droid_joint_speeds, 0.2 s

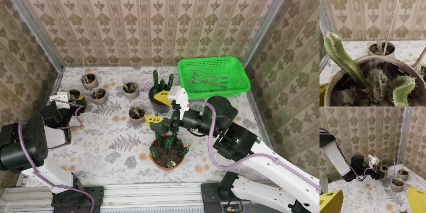R joints 49 55 55 -2 -18 -1, 188 -9 394, 40 92 -4, 92 -40 0, 69. L joints 18 100 27 62 17 3, 418 385 125, 98 0 -19, 0 -100 1, 82. Camera -91 -12 840, 54 -3 -84, -3 -100 2

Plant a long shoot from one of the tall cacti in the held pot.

[0.00, 0.00, 0.00, 0.00, 0.00, 0.00, 0.25, -0.06, 0.51, 0.34, 0.15, -0.56, -0.07, 0.24]
